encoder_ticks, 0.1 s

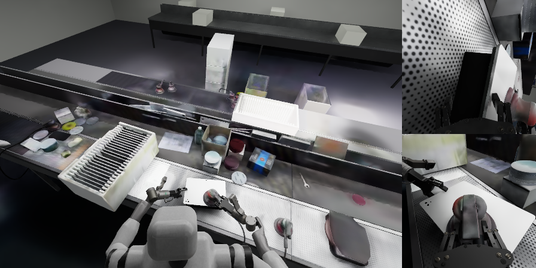R joints -33 50 2 -109 39 -4 28, 380 -208 146, 70 67 -25, 69 -73 -3, 39. L joints -17 24 26 -87 -120 42 39, 465 25 64, 35 -73 -59, 23 -54 81, 72. Camera -123 -56 1286, 70 -4 -72, -2 -100 3
1671,2620,2071,803,2486,1998,2364,39,1850,2321,2348,1057,677,2525,2489,72

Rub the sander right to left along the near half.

1679,2617,2054,791,2479,2014,2354,0,1858,2326,2361,1068,683,2526,2508,72
